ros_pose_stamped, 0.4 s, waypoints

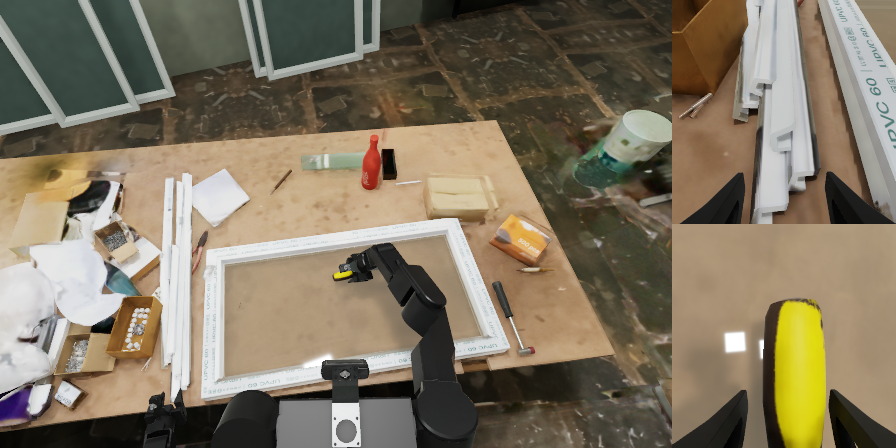R 570 -43 51, 5 54 -84, 94 25 22, 49. L 157 528 81, 89 14 -43, 16 -99 0, 49. Camera -97 19 1361, 57 -1 -82, -3 -100 0
right_pose: {position: {x: 0.5704, y: -0.0434, z: 0.0506}, orientation: {x: -0.563, y: -0.776, z: -0.245, w: 0.144}}
right_gripper: {position: 0.0490}
left_pose: {position: {x: 0.1570, y: 0.5277, z: 0.0811}, orientation: {x: -0.844, y: -0.069, z: -0.531, w: 0.041}}
left_gripper: {position: 0.0487}

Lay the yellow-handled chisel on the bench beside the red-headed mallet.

right_pose: {position: {x: 0.5714, y: -0.0423, z: 0.0473}, orientation: {x: -0.564, y: -0.775, z: -0.246, w: 0.145}}
right_gripper: {position: 0.0497}
left_pose: {position: {x: 0.1570, y: 0.5275, z: 0.0811}, orientation: {x: -0.844, y: -0.069, z: -0.531, w: 0.040}}
left_gripper: {position: 0.0493}
